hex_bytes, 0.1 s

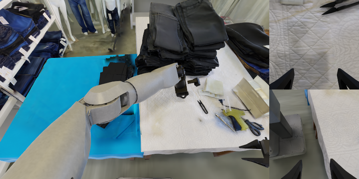R 448 619 98, -71 70 13, 18 0 98, 41. L 292 711 461, 40 91 -4, -7 -1 -100, 65. Base. Head 0 55. Camera 775, -1 82 57, 100 2 0

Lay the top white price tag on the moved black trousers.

80080080080080080088D8008008008008008004348127C3800800800
